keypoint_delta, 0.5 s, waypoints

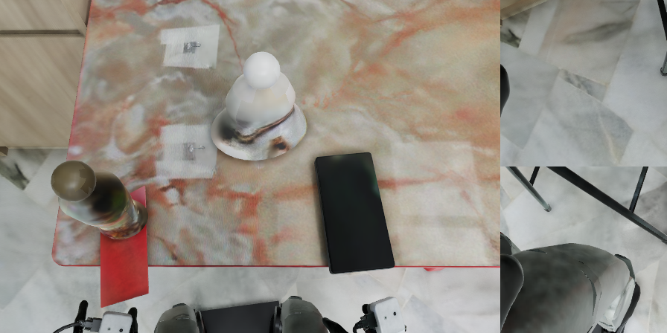R 175 836 10, -45 68 57, 89 34 30, 78. L -284 875 23, -20 61 77, 89 44 -12, 77. Camera 1041, -1 94 34, 100 1 0

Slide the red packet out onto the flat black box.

R466392507449441428396462495 L485452473519461529576399556
